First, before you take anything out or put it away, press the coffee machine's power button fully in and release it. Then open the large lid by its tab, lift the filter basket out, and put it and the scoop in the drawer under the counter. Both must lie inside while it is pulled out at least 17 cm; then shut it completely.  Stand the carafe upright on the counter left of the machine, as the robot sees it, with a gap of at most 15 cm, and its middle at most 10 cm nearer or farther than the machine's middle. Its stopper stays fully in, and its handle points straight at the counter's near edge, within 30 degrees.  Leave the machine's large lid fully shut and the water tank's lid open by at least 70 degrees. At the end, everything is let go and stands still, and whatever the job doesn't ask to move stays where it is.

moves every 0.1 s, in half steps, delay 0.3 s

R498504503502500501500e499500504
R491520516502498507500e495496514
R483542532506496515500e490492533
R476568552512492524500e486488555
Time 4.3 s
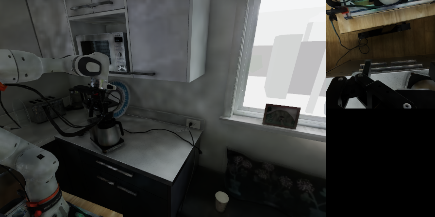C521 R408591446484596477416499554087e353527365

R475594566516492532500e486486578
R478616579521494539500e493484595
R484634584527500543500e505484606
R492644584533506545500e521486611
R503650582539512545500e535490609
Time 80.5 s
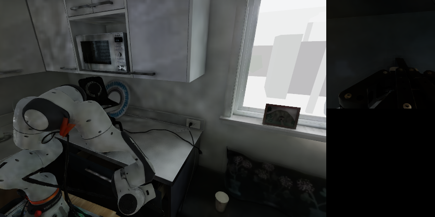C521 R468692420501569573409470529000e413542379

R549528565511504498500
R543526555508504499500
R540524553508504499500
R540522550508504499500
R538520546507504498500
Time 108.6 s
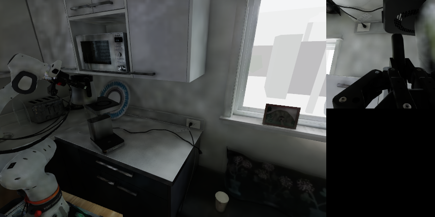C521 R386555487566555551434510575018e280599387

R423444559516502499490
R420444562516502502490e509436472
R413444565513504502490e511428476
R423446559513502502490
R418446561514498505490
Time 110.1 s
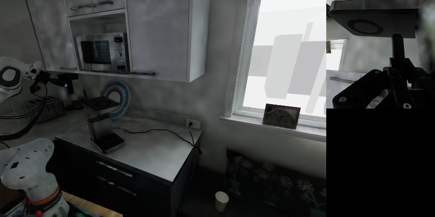C521 R348557508577550539450511586018e282591384

R440482550512510501490e511452531
R446494542512512501490
R453506532512514504490
R454518528512518504490
R462506527512512501490e510464517
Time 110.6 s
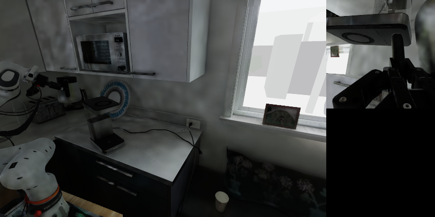C521 R338564514581550530459511591018e282590389

R463510525511514498490e508466516
R466516522511514498490
R463528519512516501490
R466514522512512501490
R466514522512512501490e509466522
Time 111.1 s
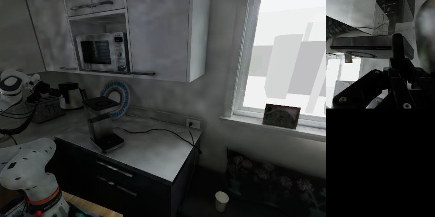C521 R333578515585550519472511596018e282592393

R466518522513514500490e509466524
R464528521511518498490
R464516521510512500490
R462518524509512502490
R462520524512514501490e512464537
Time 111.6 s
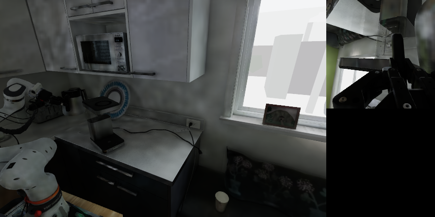C521 R331593515587550507486510599018e282594397

R460530523512518501490e515466544
R462518524512514501490
R460518523509514502490
R457520523510514503490
R456530522510516503490
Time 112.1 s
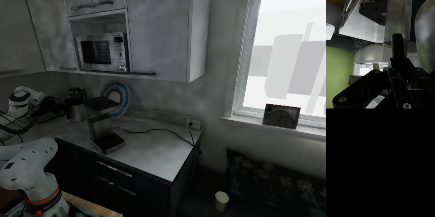C521 R328608516587549495500510600018e282596403

R456520525510512503490e518464546
R456526525509512504490e521468551
R453532525511514506490
R450536523511518506490
R453522522511514506490
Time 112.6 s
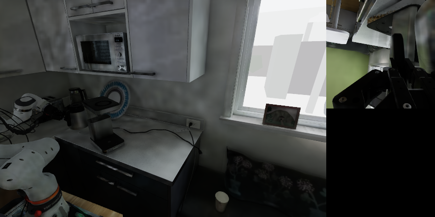C521 R326622516587547483514510599018e284598411

R453526525511512506490
R456524525511510506490e527476551
R456524522509508504490e525478547
R457516520509506504490
R458504519509502504490
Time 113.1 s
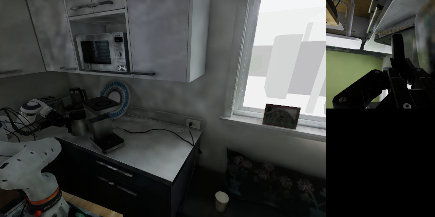C521 R323636516584547472526509596018e288600420

R461492518511500506490
R462486517511498506490
R464488515510496507490
R464490515508496506490e505466504
R466494515507494508490e505466504
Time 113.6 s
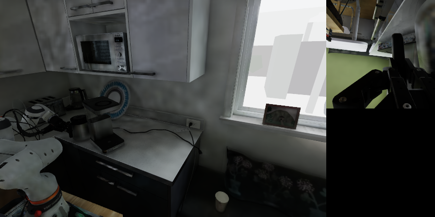C521 R322646517583546468532508594017e290602426

R468498516506494509490
R468500519504492511490
R468502519504492511490
R467502517504492511490
R467502517504492511490
